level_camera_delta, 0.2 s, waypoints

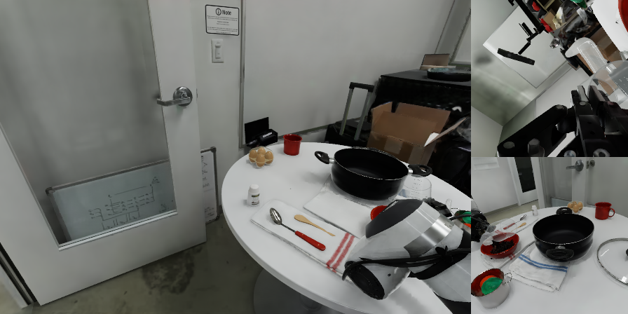R 484 356 456, 79 0 61, -42 72 55, 5. Camera 500, 1 46 89, 100 -1 0

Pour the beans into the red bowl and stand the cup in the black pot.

R502500500500500500495
